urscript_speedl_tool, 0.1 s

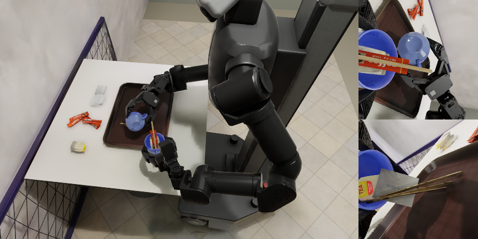R -212 953 664, -49 35 -80, 72 68 -15, 84. L -112 940 562, -43 34 83, 89 0 46, 84. Camera 1053, 0 81 59, 100 0 0

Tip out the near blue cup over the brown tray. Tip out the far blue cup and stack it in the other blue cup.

speedl(in_tool([0.002, -0.018, 0.003, 0.05, 0.00, 1.75]), a=5) # right
rq_move(63) # right
speedl(in_tool([0.000, 0.000, 0.000, 0.00, 0.00, 0.00]), a=5) # left
rq_move(63) # left
